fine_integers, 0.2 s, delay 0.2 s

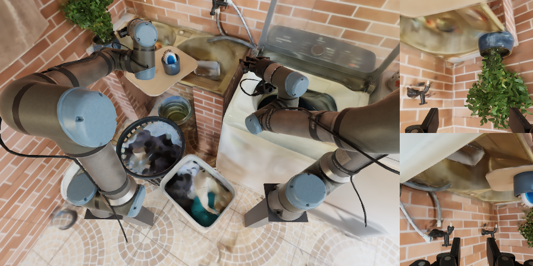R 551 -215 1050, 80 45 -39, -48 88 2, 32. L 667 285 1128, 77 43 -48, -49 87 0, 79. Camera -181 -37 1699, 49 2 -87, 2 -100 -2
55138,-21463,105044,-4813,19281,3417,3199,66718,28451,112844,-5218,20155,3139,7909

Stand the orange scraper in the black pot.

55126,-21471,105064,-4807,19272,3412,3200,66158,30615,115075,-5155,20038,3213,7876
